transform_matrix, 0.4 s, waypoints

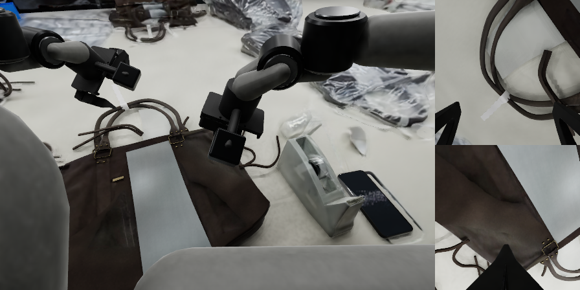R 351 47 153, 3 27 -96, 20 94 27, 0. L 537 290 166, 48 -20 -85, -78 34 -52, 89. Base. Camera 62 59 452, 70 -2 -71, -2 -100 1
right matrix: -0.978 0.204 0.028 0.351 0.204 0.942 0.266 0.047 0.028 0.266 -0.963 0.153; gripper: 0.000
left matrix: -0.397 -0.783 0.478 0.537 -0.918 0.342 -0.203 0.290 -0.005 -0.519 -0.855 0.166; gripper: 0.089
base: 0.000 0.000 0.000

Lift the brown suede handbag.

right matrix: -0.981 0.194 0.009 0.358 0.190 0.946 0.264 0.058 0.043 0.260 -0.965 0.067
left matrix: -0.488 -0.643 0.591 0.619 -0.873 0.371 -0.316 0.318 -0.016 -0.670 -0.742 0.121
